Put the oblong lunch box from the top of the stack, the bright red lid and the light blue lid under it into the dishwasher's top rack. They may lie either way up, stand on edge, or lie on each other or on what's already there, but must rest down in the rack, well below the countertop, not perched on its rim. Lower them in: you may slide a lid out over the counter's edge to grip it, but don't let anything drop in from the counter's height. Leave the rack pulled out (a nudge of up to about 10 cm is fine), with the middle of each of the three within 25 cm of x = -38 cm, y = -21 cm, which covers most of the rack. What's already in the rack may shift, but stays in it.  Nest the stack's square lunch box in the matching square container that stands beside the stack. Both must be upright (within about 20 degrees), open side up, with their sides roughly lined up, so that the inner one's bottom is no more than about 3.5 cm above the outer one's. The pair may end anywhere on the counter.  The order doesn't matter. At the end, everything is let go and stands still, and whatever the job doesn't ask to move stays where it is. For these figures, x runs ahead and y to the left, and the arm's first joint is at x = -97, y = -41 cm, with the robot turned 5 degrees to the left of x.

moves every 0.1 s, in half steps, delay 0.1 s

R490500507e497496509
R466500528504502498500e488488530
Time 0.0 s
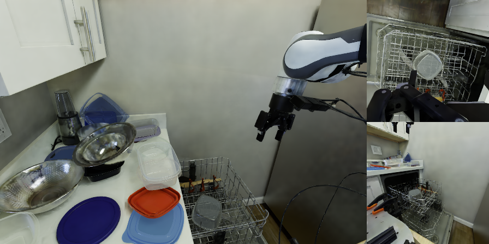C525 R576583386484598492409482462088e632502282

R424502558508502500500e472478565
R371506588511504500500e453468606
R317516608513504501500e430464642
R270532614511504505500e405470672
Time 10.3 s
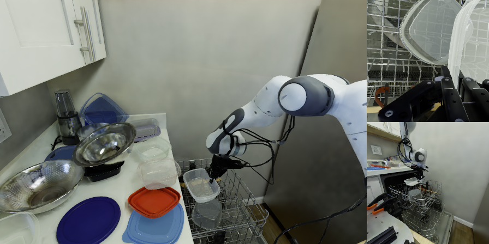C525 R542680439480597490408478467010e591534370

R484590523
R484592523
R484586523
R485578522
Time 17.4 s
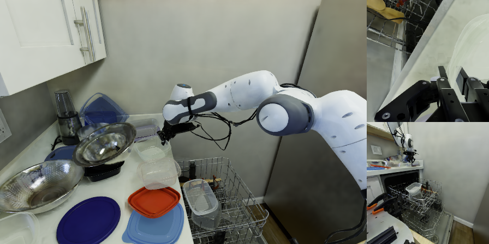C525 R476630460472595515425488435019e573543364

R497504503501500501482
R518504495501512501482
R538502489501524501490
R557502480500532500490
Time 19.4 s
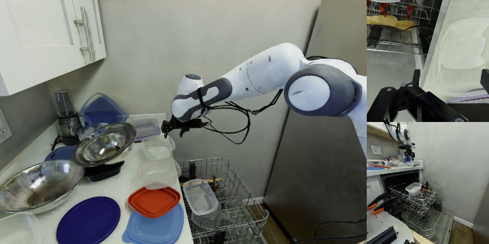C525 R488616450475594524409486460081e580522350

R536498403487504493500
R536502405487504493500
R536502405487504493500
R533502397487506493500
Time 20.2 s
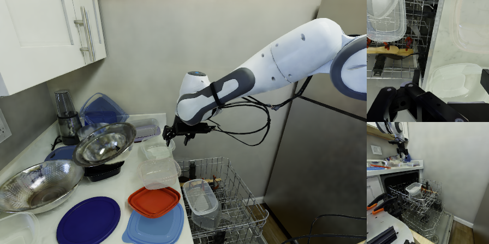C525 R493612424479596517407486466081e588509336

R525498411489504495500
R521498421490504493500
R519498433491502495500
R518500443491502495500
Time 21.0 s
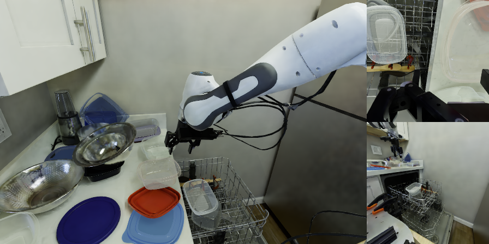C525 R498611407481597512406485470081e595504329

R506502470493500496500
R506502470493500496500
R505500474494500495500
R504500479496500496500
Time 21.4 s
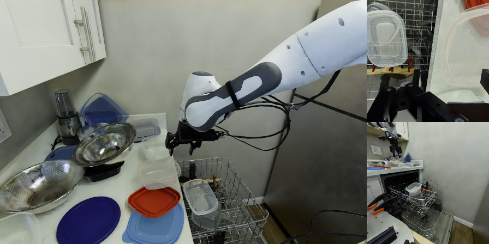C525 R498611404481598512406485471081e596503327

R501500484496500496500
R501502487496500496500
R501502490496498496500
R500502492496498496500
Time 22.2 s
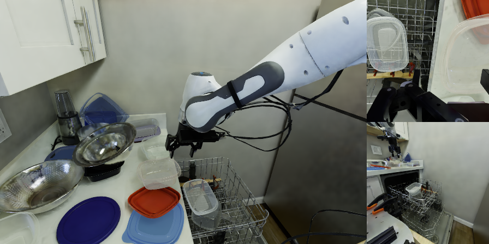C525 R499611401483598510405487471081e597503327

R496498507
R496500504
R496502504
R496504502
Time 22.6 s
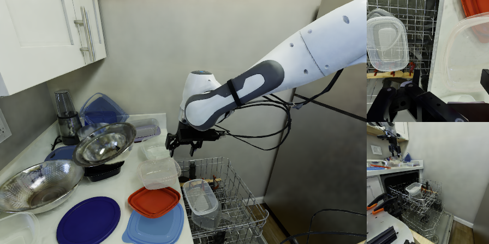C525 R499610402483598510405487471081e597503327

R496504502
R496506502
R490534507
R485562513503502503500
R479586519
R479576519506502505500
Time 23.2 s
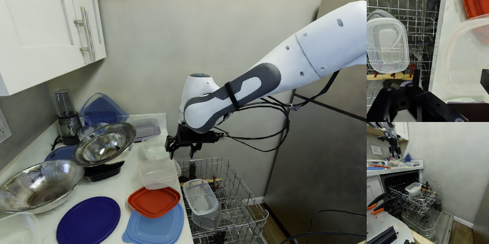C525 R499614402484598509405487471081e595504328

R479574516503502506500
R481566515503502506500
R482548513503502506500
R482536511504502507500
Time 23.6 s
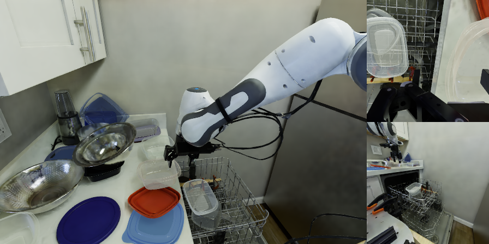C525 R497626404484598510405488471081e590507332

R483518509504502507460
R486508506503502506460
R489500506503502506460
R489498506503502506460
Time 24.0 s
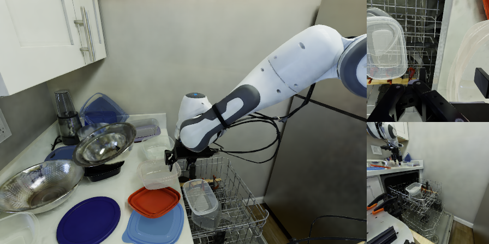C525 R496629404484598510405487471062e587508334

R490498505503502506460
R493500504503502506460
R494502503502502504464
R497502500502502504474
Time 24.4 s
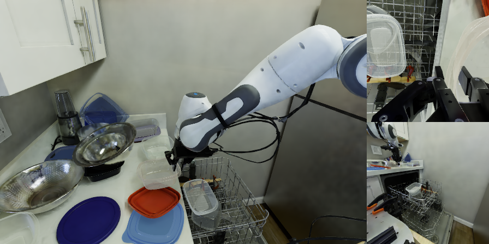C525 R495629405483598511405487471024e587509334

R500504497500502503480
R501502496499500501480
R510470493500500500480
R517440491
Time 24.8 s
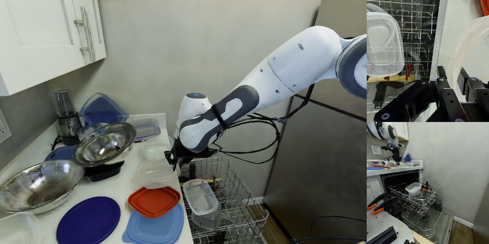C525 R495629405481598511405485472020e587509334

R519406518503496500490
R520378543506494500490
R518394569507490498490
R510420586508488497490
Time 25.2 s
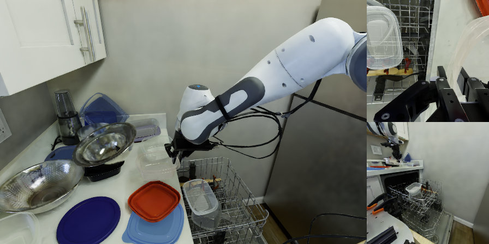C525 R494619409479597514406483472020e590507332

R505452595510486495490
R500476574505488494490
R491492580505488494490
R484500584505488494490
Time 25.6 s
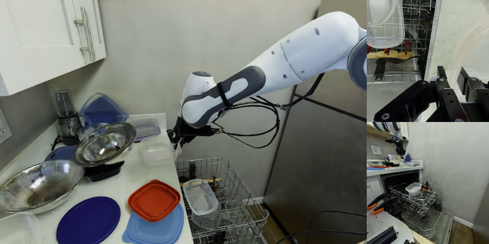C525 R495611421477596518407483468020e591507334

R481502597505488494490
R483502585505490494490
R480502588505490494490
R479500590505488494490
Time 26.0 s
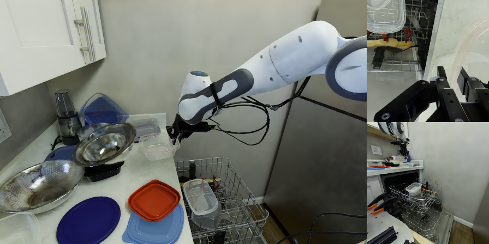C525 R493612432476595521407484466020e587511340

R478498594505488494490
R482498584503490494490
R483498577503490494490
R484498567503490494490
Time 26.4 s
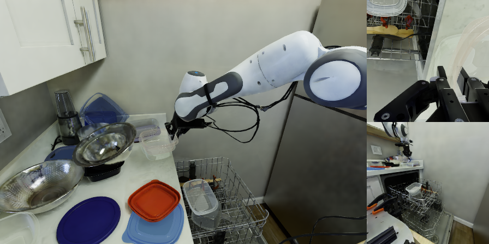C525 R490612444475594523408485463020e583516346

R485496557501490496490
R487496549501490496490
R490494540501492496490
R491494533500492494490
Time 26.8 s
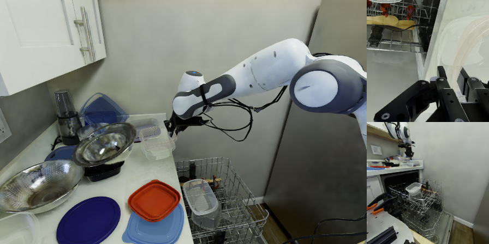C525 R488613452475594525409486461020e581521350

R494494527498492496490
R495494526498492496490
R497494524498492496490
R495494523498492496490
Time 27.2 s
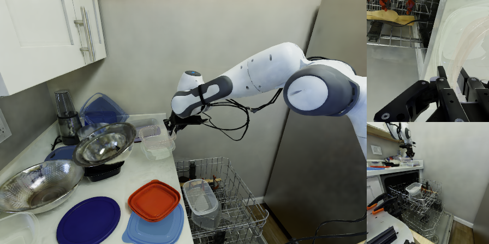C525 R487613456475593526409486461020e580523352

R496494516498492496490
R496494510498492496490
R499494504497492494490
R500494503497492494490
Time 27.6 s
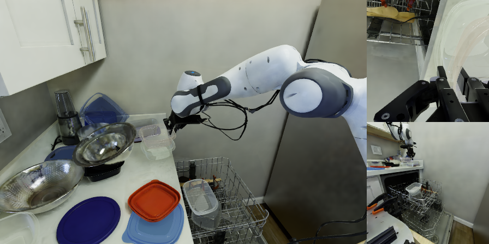C525 R487613458474593526409486460020e579525354

R501494501497492494490
R501494501498494496490
R501494501498494496490
R500496500
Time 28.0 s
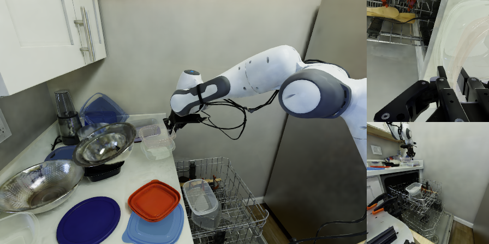C525 R487613458475594525410487459020e579526354

hold
hold
hold
hold
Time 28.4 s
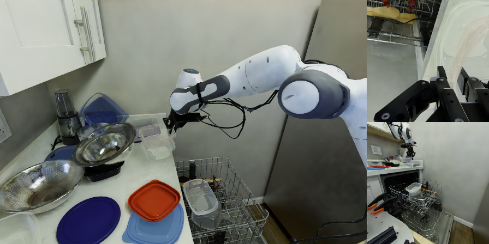C525 R487612458476594524410488457020e578526354

hold
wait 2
R497508500501508484490
R493516502500516470490
R492530503503518467490
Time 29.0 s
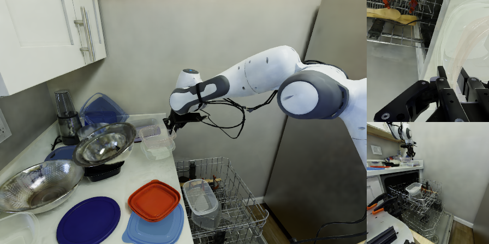C525 R487613458479595523410490458020e577527354

R488540507506516473490
R493546513507512484490
R503546517507510490490
R509528517505508494490
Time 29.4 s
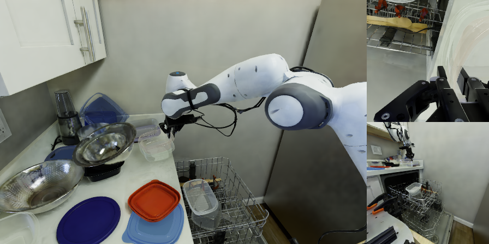C525 R485618457491597523408500461020e572532355

R509514514505508494490
R507516510504508496490
R509516508504506496490
R507516507504506496490
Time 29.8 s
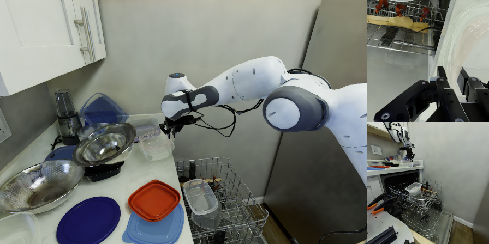C525 R485619458491597524407501462020e571533355

R507516507504506496490
R506516505504506496528
R506516503503504497528
R506516503501502496527
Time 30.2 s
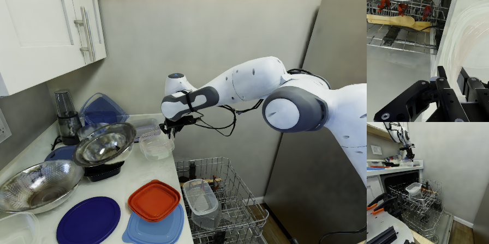C525 R486620458493596526407503464025e571534355

R500504500500500500518
R489454500502500504509
R482412499503498506500
R484374488501492520500
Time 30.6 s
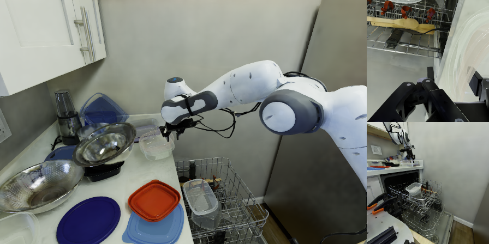C525 R487622459495596526406504465048e571535356

R495354470498486531500
R503374462495484531500
R510402460494482527500
R514444461494486519500
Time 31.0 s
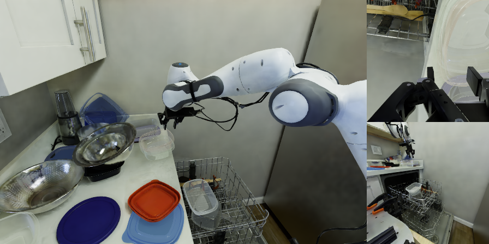C525 R484605460484595528407495463048e574529354

R509474467495488511500
R505490472496490507500
R501494476496490507500
R501490479497490509500
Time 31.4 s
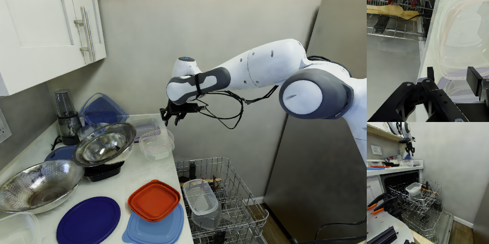C525 R485601458480594526408491461048e578525352

R501488482497492509500
R505488483497494506500
R507490484
R504496490
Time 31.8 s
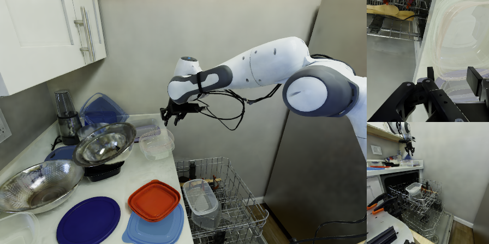C525 R485600456476594525410488459048e579523352

R501500496
R500504500
R499506504
R497504506
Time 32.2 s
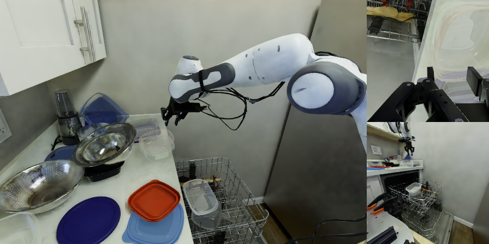C525 R486599455476594524410487458048e580522351

R497502506
R496500504
R496500504
R496500504
R496500504
R496500504
R494500500e496504502
R491502489499504501500e497500497
R485504472494510503500e500494492
R480508448490518505500e504486481
R478512424486526506500e508476471
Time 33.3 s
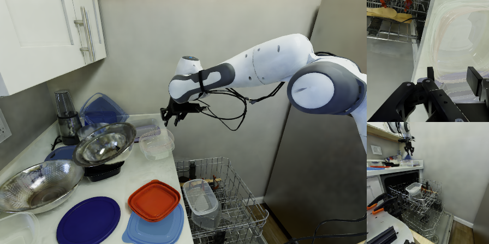C525 R484600453475594523410486459048e580521350

R480514399483532506500e513464460
R484512376482538508500e521454448
R489510356480542506500e528444438
R499512340479544505500e536440432
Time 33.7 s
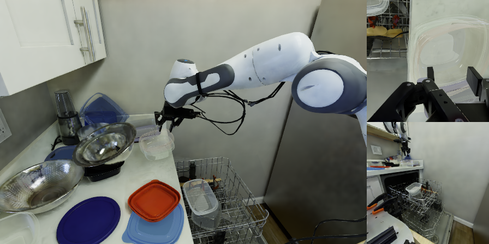C525 R478603441474595519406479473048e580519347

R507514329477548504500e541438426
R518516323479550502500e547436423
R528520318479552499500e551438422
R540522316480552498500e555440420
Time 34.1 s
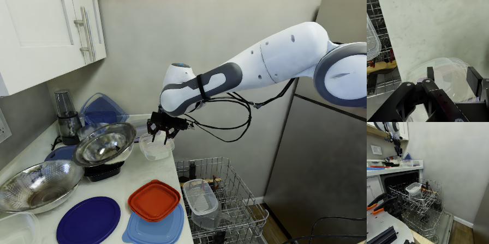C525 R474605418474596512404474496048e583513339

R549524319481554496500e561442420
R558524324484554496500e562446421
R566526332487552496500e565450424
R573526343489550495500e567456426
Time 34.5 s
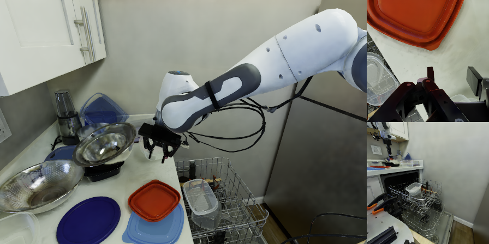C525 R476610391476597506406475523048e588507330

R577526356491548495500e566460430
R579524371494546495500e563466436
R577520388497542494500e560470441
R572518406497536494500e556476449
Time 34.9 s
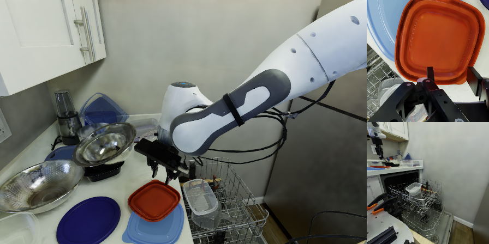C525 R483615370480598504412480544048e594503322

R565514424498532496500e551480457
R555510444500526497500e544484465
R543504463503520497500e534488472
R532498481504514498500e526492481
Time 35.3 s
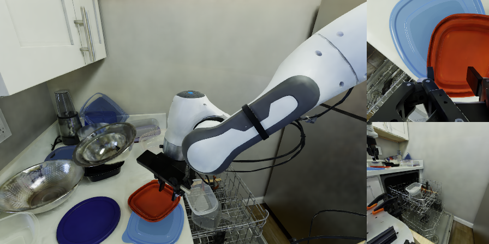C525 R489618358482598504418483555048e599500317

R522496494504510498500
R520494502504508498500
R517494505504506498500
R516494504504506498500
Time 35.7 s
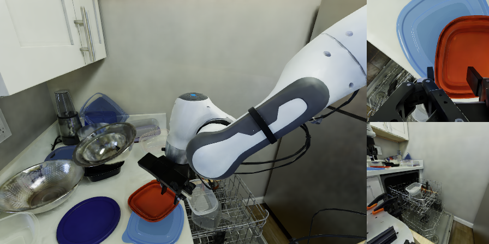C525 R491618356483598504420483557048e601500316

R514494502504504498500
R513494501
R508496500
R506498500
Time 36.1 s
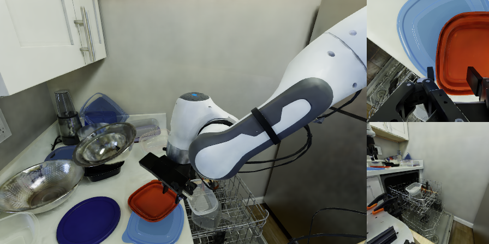C525 R492618357483598506421483558048e602500316

hold
hold
hold
hold
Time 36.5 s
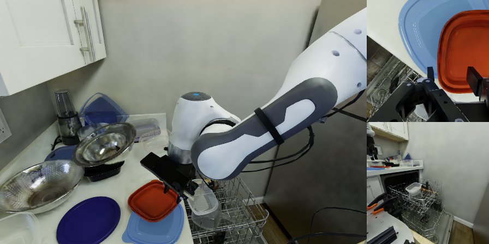C525 R493617356483598507421483559048e602499315

hold
R493530502499502501500
R487560502499504501500
R482588502497506500500
R482578502
R477574504
R476566505
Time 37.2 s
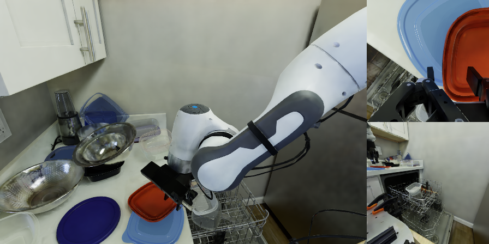C525 R493626356484598507422483561048e598501318

R478552506
R479542508
R479528508
R482516508
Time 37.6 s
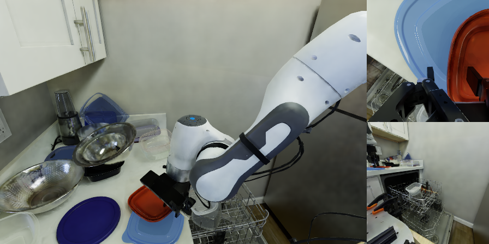C525 R492633356484599506422484561048e594503321

R482510508500500503460
R482506508501500501460
R485508508500500500460
R485508508500502500466
